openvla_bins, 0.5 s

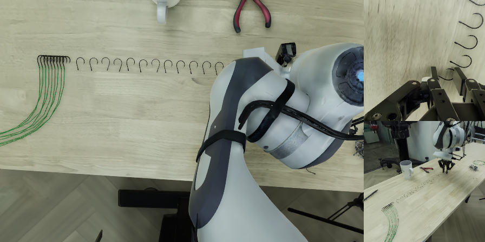R 210 -92 725, 1 -12 99, -11 -99 -12, 28. Camera 751, -2 15 -99

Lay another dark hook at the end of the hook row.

128 128 129 128 127 128 1
